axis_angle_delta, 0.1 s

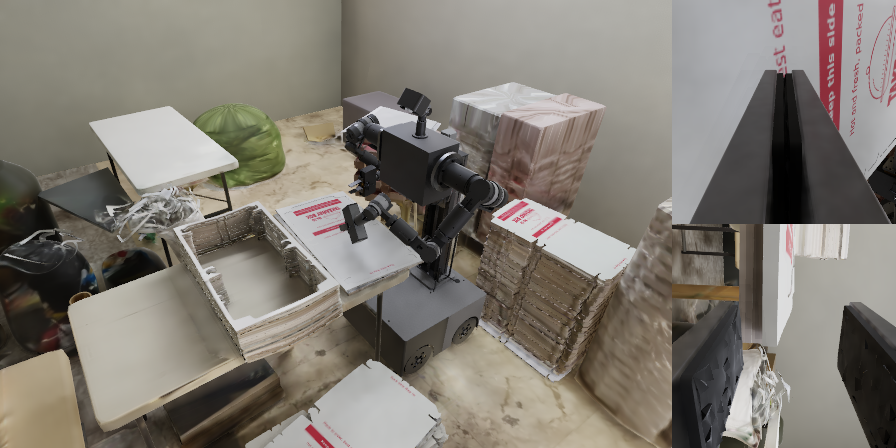R 50 -407 30, 99 8 -5, 5 4 100, 33. L 323 -71 69, -12 -70 -70, -12 -69 71, 0. Camera 1260 1238 1198, -46 -68 -56, -83 56 0

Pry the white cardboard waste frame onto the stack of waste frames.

right position: 2.1 0.4 -0.6; rotation: -0.06 -0.47 -0.88 2.1; gripper: 3.2
left position: 0.0 0.0 0.0; rotation: -0.03 -0.85 -0.53 0.1
